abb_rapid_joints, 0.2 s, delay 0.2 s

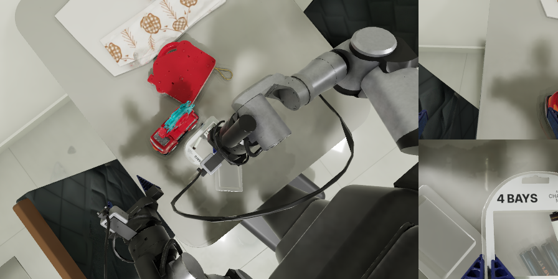R joints -56 -46 51 -117 -70 77 -100, 313 -13 125, 3 45 -89, 100 -10 -1, 8. L joints -9 8 8 -138 14 83 93, 446 225 206, 83 -10 -54, -14 -99 -2, 103. Camera 340 -9 842, 2 -4 -100, -77 -63 0
T_ROB_R: MoveAbsJ [-56.5,-45.9,50.7,-117.2,-69.6,76.8,-100.3], vmax, fine, tool0;
T_ROB_R: g_MoveTo 7.7;
T_ROB_L: MoveAbsJ [-8.7,8.3,8.4,-138.5,13.5,82.5,93.0], vmax, fine, tool0;
T_ROB_L: g_MoveTo 103.4;

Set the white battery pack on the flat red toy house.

T_ROB_R: MoveAbsJ [-54.1,-59.8,36.7,-119.8,-79.8,80.7,-101.4], vmax, fine, tool0;
T_ROB_R: g_MoveTo 0.0;
